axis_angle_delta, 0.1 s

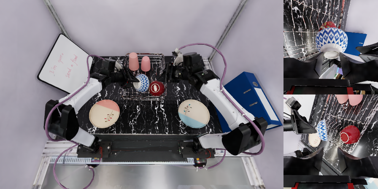R 323 -94 270, 54 63 -55, 36 -77 -52, 46. L 345 65 208, 44 -69 -57, 10 -59 80, 50. Camera -121 11 854, 51 1 -86, 0 -100 -1

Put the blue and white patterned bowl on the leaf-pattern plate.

right position: 1.3 -0.3 0.2; rotation: 0.71 0.69 0.12 9.4; gripper: 4.6
left position: -0.6 -1.3 3.4; rotation: -0.95 -0.14 -0.29 17.1; gripper: 0.9
